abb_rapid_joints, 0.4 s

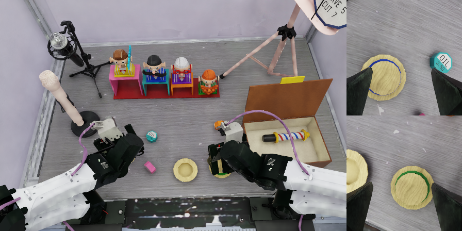R joints 63 51 24 -19 25 35, 159 -115 82, 66 36 -66, 36 -92 -14, 81. L joints -48 52 19 -17 -46 -57, 223 210 79, 83 15 -54, 32 -92 23, 80. Camera -167 13 957, 49 3 -87, -2 -100 -4
T_ROB_R: MoveAbsJ [62.5,51.4,23.8,-18.8,24.8,34.6], vmax, fine, tool0;
T_ROB_R: g_MoveTo 80.6;
T_ROB_L: MoveAbsJ [-48.0,51.6,19.4,-16.9,-46.1,-56.7], vmax, fine, tool0;
T_ROB_L: g_MoveTo 80.0;

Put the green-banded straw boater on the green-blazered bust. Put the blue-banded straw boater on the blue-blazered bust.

T_ROB_R: MoveAbsJ [63.2,51.4,22.3,-15.4,25.3,33.9], vmax, fine, tool0;
T_ROB_R: g_MoveTo 81.4;
T_ROB_L: g_MoveTo 80.9;
